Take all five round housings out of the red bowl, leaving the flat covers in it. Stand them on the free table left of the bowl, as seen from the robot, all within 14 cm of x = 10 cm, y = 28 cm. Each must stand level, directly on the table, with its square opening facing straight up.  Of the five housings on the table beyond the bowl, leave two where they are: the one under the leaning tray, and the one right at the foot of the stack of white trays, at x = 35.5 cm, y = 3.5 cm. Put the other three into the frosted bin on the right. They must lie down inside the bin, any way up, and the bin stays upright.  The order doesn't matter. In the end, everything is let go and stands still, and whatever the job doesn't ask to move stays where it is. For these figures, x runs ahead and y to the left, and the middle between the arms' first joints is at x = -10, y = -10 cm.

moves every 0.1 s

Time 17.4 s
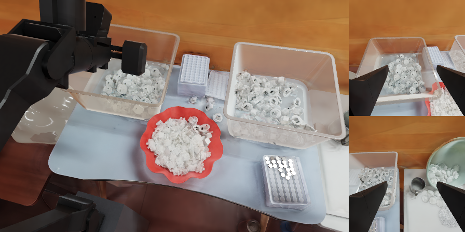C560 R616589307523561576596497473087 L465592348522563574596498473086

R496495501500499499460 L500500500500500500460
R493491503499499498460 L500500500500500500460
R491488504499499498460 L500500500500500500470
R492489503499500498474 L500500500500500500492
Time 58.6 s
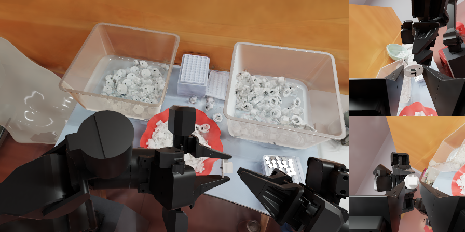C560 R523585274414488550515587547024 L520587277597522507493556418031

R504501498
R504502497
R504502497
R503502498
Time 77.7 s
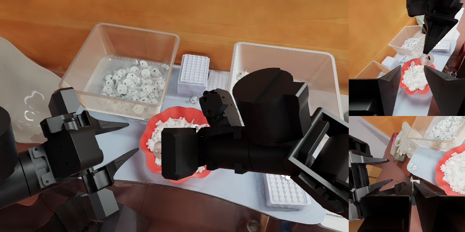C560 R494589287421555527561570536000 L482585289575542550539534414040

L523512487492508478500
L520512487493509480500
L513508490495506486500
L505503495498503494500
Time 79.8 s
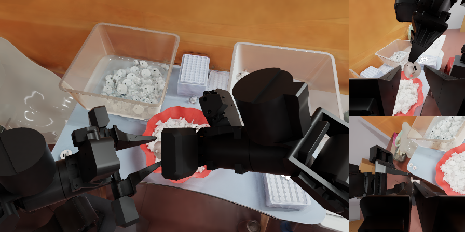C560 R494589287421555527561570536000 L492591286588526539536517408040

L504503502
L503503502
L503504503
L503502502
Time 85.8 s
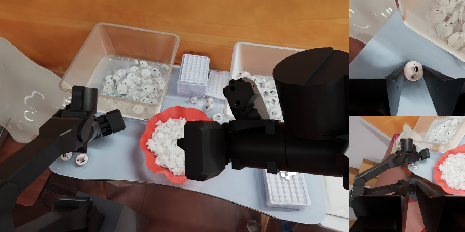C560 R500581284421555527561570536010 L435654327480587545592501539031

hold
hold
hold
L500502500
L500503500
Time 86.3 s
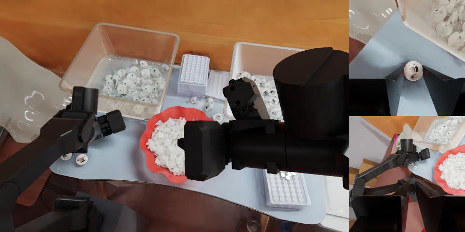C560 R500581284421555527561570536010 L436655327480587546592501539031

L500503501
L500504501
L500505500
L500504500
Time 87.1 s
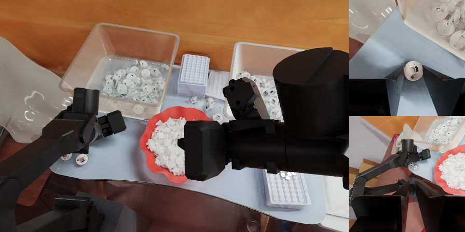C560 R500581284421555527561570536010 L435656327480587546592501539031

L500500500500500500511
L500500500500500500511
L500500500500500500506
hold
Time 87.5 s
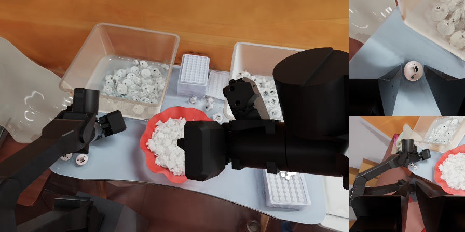C560 R500581284421555527561570536010 L435656327480587546592501539040

hold
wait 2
L501490498
L502479496
L512467490503506502500
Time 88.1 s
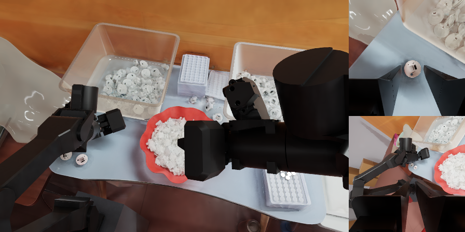C560 R500581284421555527561570536010 L437651326480586546593501538040

L521463484505512503500
L526462481506515504500
L526462482506515504500
L526462481506515504500
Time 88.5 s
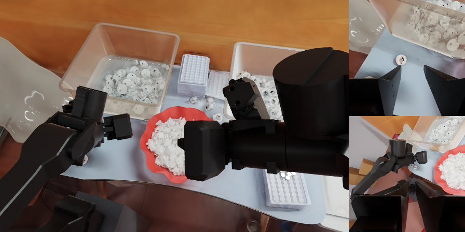C560 R500581284421555527561570536010 L446636319486582556598504518040

L526462481506515504500
L516477489503509502500
L505492497501503500500
hold
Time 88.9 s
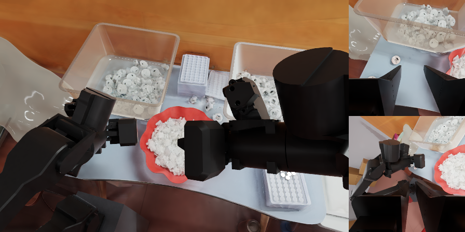C560 R500581284421555527561570536010 L451628316490579560599506509040

hold
hold
hold
R499499500503498496500
R500499500507497491500
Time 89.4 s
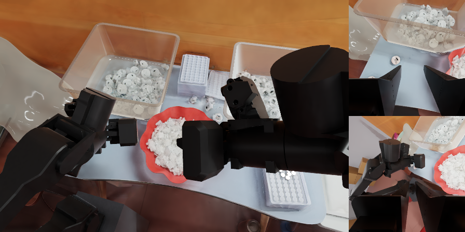C560 R500580284422557527563567539010 L451628316490579561599506508040

R500499499509496489500
R500499500509496490500
R499499501508496490500
R500499501508495490500
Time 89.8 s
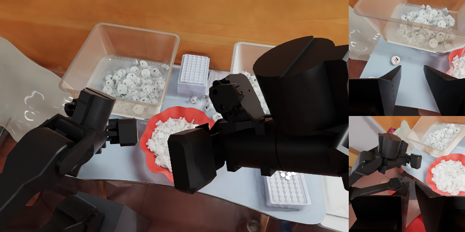C560 R500580284429564529569552550010 L451628316490579561599506508040

R500499500522482486500
R500500500535469483500
R500500500542463482500
R501500500542463482500
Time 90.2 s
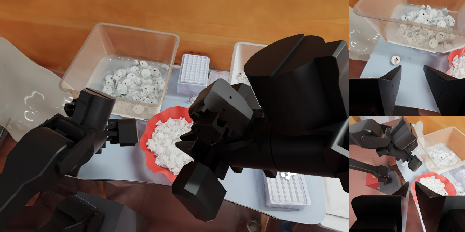C560 R500580284431566530545506589010 L451628316490579561599506508040

R500499500541463482500
R500500500541463481500
R501500500541463481500
R500500500541463482500
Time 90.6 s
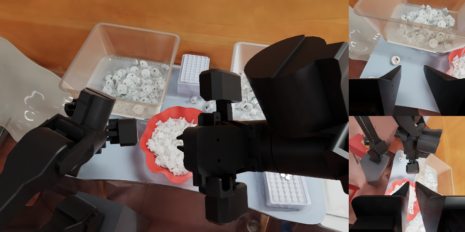C560 R499580284431566531489449585010 L451628316490579561599506508040

R500500500524478489500
R501500500508493496500
hold
hold
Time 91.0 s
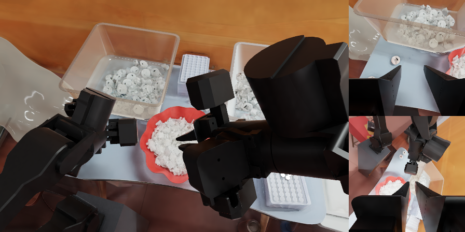C560 R499580284431566531475439575010 L451628316490579561599506508040

hold
R500513511502501496500
R503547538508504486500
R514590566513507473500
R532620578515508463500
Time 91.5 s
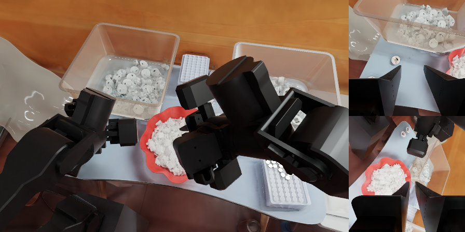C560 R503604301451576542463438569010 L451628316490579561599506508040

R548623568513505459500
R553604548509502463500
R541566526505501475500
R518526509502500490500
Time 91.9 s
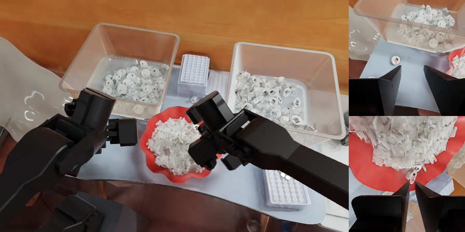C560 R521640318488585552440452564010 L451628316490579561599506508040

R503504501
hold
hold
hold
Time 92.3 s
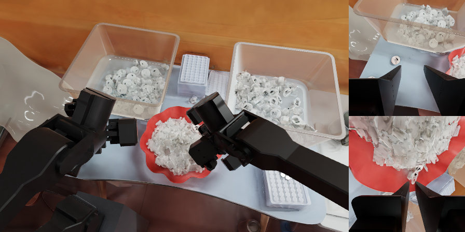C560 R522641318488585552440452564010 L451628316490579561599506508040

hold
R499505504502497502500
R499510507504493504500
R499508505503494504500
R498507505501497502500
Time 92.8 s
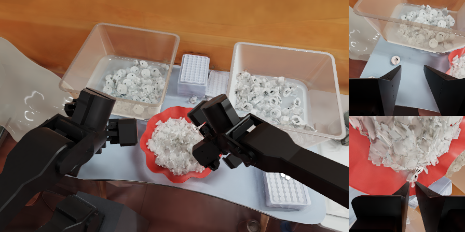C560 R521644320481582554438447558010 L451628316490579561599506508040

R497508507
R498509507
R499505504500500500495
R499502501500500500495
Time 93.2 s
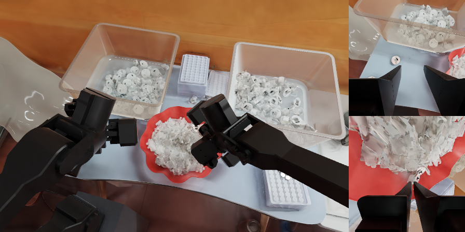C560 R521646322481582554438447558003 L451628316490579561599506508040

R499500500500500500496
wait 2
R500501500500500500507
R500487500
R500475499
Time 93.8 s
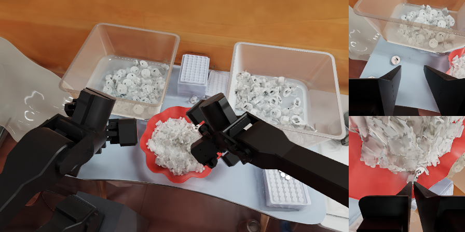C560 R521644322481582554438447558002 L451628316490579561599506508040

R502472494504494498500
R505478488509488496500
R504490491507491496500
R501496497502497499500
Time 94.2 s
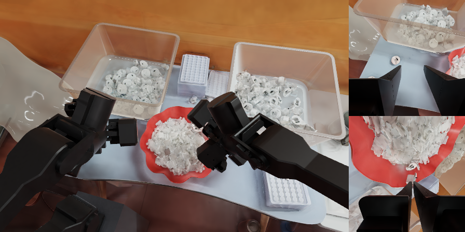C560 R521636319477579557430446546002 L451628316490579561599506508040

hold
hold
hold
hold
R496495495500496500500
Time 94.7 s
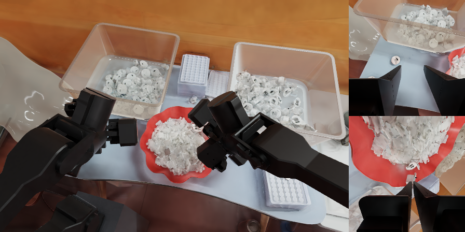C560 R522636319477579557430446547002 L452628316490579561599506508040

R489484483500488501500
R479467465501477502500
R473455449502467503500
R473448437504462504500
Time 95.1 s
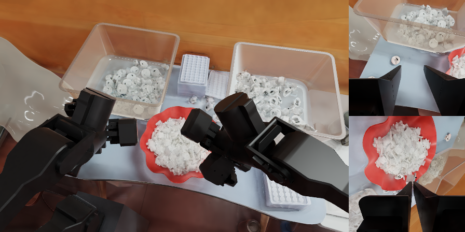C560 R513622303456577547421442520001 L451628316490579561599506508040

R479447431505461506500
R487452433506464506500
R493462443505471505500
R498477464504482503500
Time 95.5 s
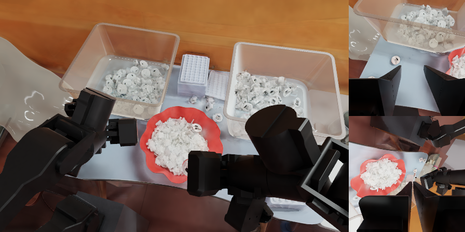C560 R508604279433569526426436480001 L451628316490579561599506508040

R500490485501493502500
R500498497
hold
hold
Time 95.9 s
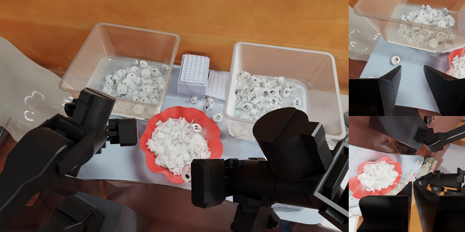C560 R508602277431568524428435477001 L451628316490579561599506508040

hold
L509495500503506498500
L534481498511521492500
L561460490522540486500
L576441475531553483500
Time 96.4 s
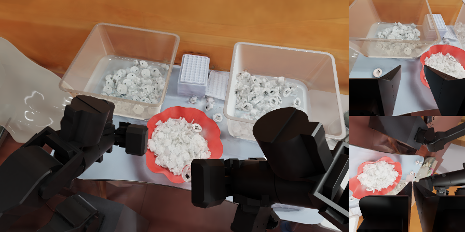C560 R508602277431568524428435477001 L464620315517569571598496481040

L570432458536555483500
L552437450534547485500
L528457461524531490500
L510482482510513496500
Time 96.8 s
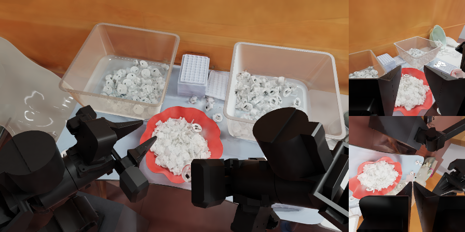C560 R508602277431568524428435477001 L486595297575525561563500423040

L502497496502503499500
hold
hold
hold
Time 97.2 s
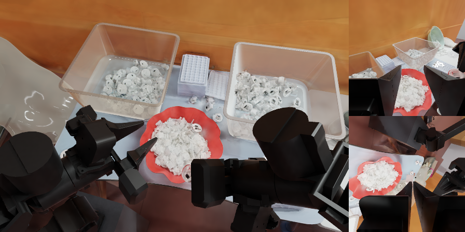C560 R508602277431568524428435477001 L486595297576525561563501422040

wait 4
L513504490503509501500
L537516465510530503500
L551525441517546503500
L539522444515541501500
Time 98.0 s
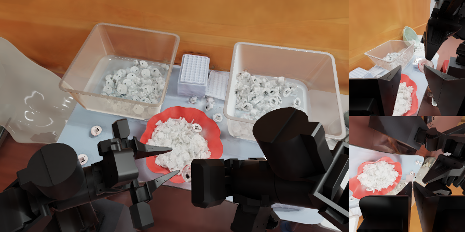C560 R508602277431568524428435477001 L498601284592521533531512406040

L516510471507520499500
L503502494501504500500
hold
hold
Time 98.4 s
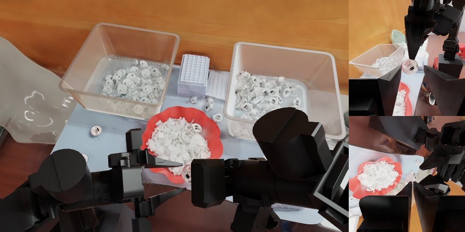C560 R508602277431568524428435477001 L502603277596519518515518403040

hold
hold
L502500501
L504501502
L504501502
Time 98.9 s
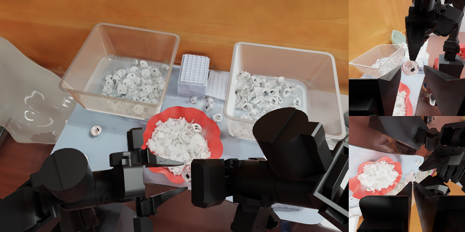C560 R508602277431568524428435477001 L503603278597519518515518403040

L504502502
L504503502
L505503502
L505503502
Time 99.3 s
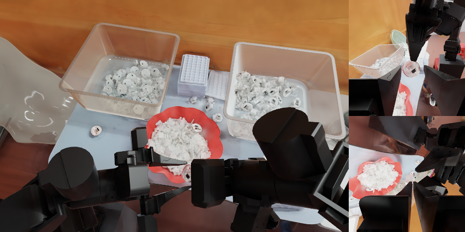C560 R508602277431568524428435477001 L505604278597519518514518403040

L504502501
L504502501
L504502502
L504503502
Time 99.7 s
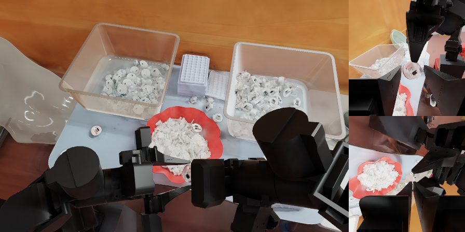C560 R508602277431568524428435477001 L506604279596519518515518403040

L504502501
L502501501500500500495
L501501501500500500495
L500501500500500500495
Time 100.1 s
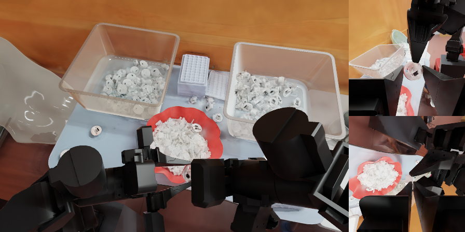C560 R508602277431568524428435477001 L507605280596519518515518403033

L500501500500500500495
L500501500500500500495
hold
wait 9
R500500500501500500514
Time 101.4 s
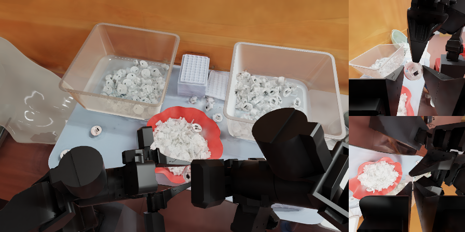C560 R508602277431568524427435477004 L507605280596519518515518403031

R500500500501500500510
hold
hold
hold
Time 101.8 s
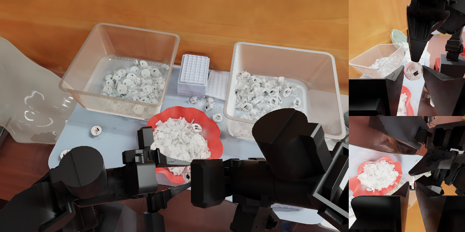C560 R508602277431568525427435477011 L507605279596519518515518403031

hold
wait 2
R512482496
R523462492
R517470494
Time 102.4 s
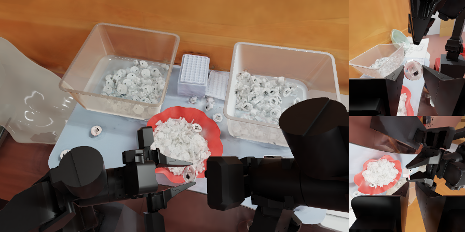C560 R512595276432569525427435477011 L507605279596519518515518403031

R505490497
hold
hold
hold
L492487506497496498500
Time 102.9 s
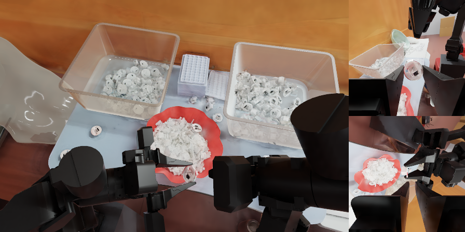C560 R513593275431568525428435476011 L507605280596519519516517403031

L485475513494492496500
L482469516492489495500
L482469516491490495500
L489481509495494497500
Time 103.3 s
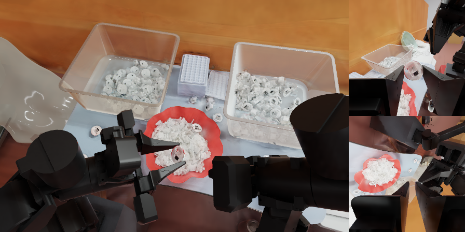C560 R513593275431568525428435477011 L501594286594517529529505404031

L496494502
hold
hold
hold
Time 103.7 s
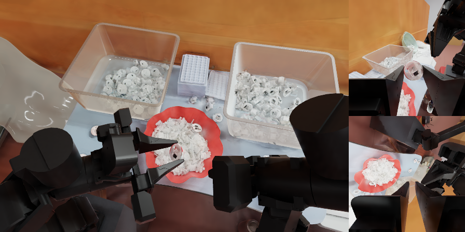C560 R513593275431568525428435477011 L501593286594517530530504405031

hold
L499508509497496502500
L493529530487484507500
L480557555475468512500
L458580568466454516500
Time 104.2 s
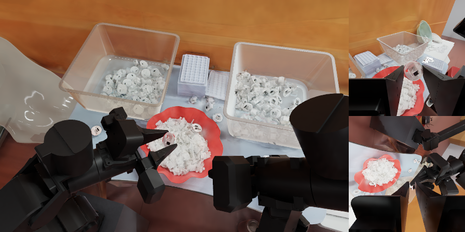C560 R513593275431568525428435477011 L494608300579535551557490418031

L433593565462445518500
L412595547462440518500
L403587522466440517500
L408570500472445516500
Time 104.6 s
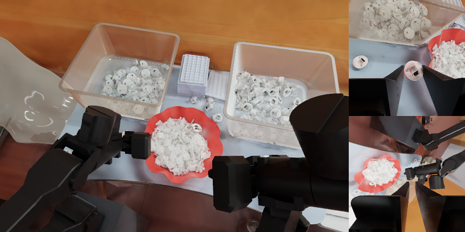C560 R513593275431568525428435477011 L460644315513579560599488494031

L427549487479457513500
L454528487487474509500
L482511493495490504500
L496502498
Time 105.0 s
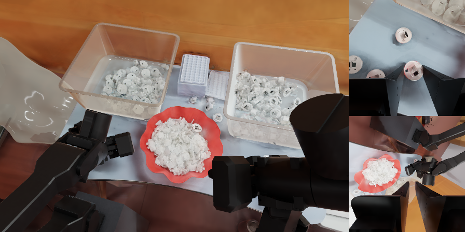C560 R513593275431568525428435477011 L444654311487587547596500526031

hold
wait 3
L500501500
L500503501
L500504501
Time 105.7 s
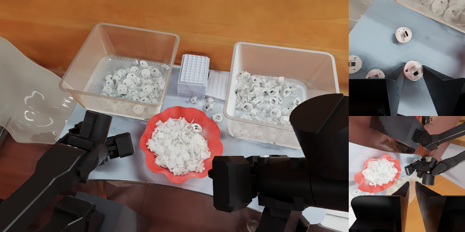C560 R513593275431568525428435477011 L444655311487587547596500527031

L500505500
L500505500
L501504500
L500504500
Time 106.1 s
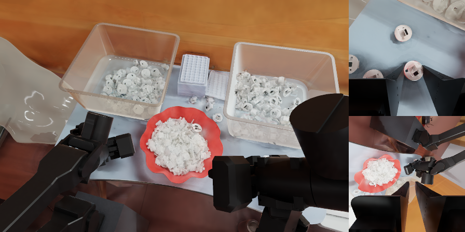C560 R513593275431568525428435477011 L445656311487587547596500527031

L500504500
L500504500
L500500500
L500500500
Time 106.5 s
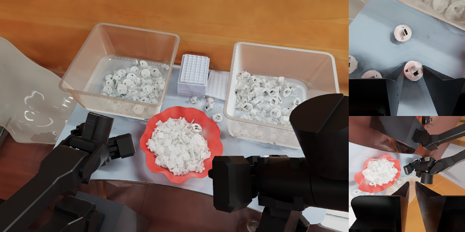C560 R513593275431568525428435477011 L445657312487587547596500527031

hold
hold
L500501500500500500511
L500500500500500500511
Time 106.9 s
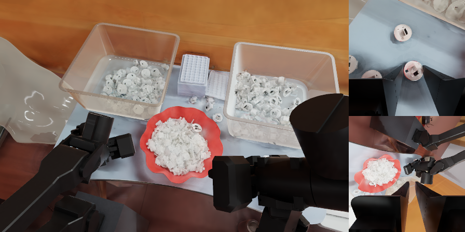C560 R513593275431568525428435477011 L445657312487587547596500527039

L500500500500500500506
hold
hold
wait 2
L500489498
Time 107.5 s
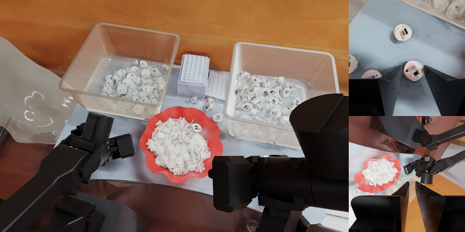C560 R513593275431568525428435477011 L445656312487587547596500527039

L501479495
L506469496502505501500
L511465496503510503500
L513462497504513504500
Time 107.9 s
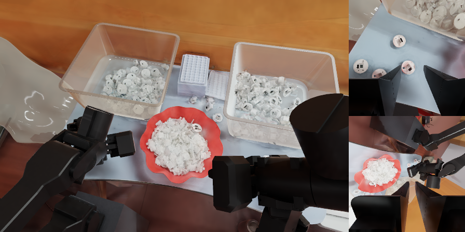C560 R513593275431568525428435477011 L448644310489586550598502518039

L513462497503514505500
L512463497503513505500
L512463497503513504500
L507478498502508502500
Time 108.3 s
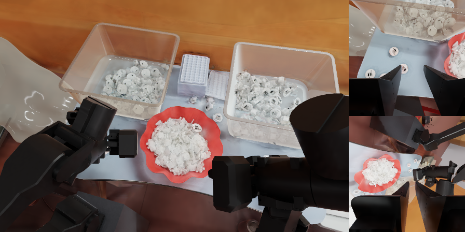C560 R513593275431568525428435477011 L453630309494583555600507500039

L502493500501503501500
hold
hold
hold
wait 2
